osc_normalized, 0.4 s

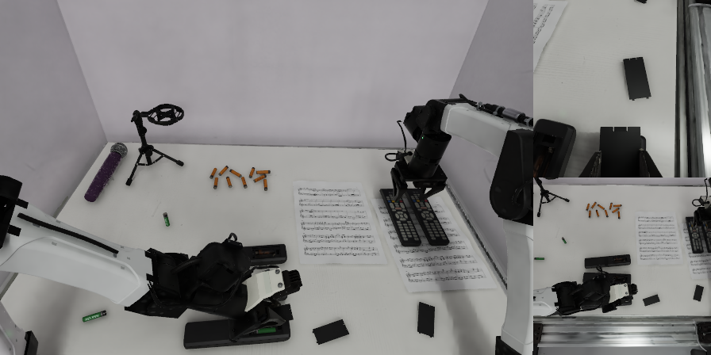R 433 -356 94, 4 0 -100, -5 100 -1, 62. L 130 -16 73, 15 -73 -66, -98 -17 -3, 31. Camera -176 7 670, 76 0 -65, 1 -100 2

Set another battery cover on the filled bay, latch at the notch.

[0.000, 0.000, 0.000, 0.000, 0.000, 0.000, -0.33, -0.006, 0.033, -0.039, 0.022, 0.017, 0.003, 0.48]
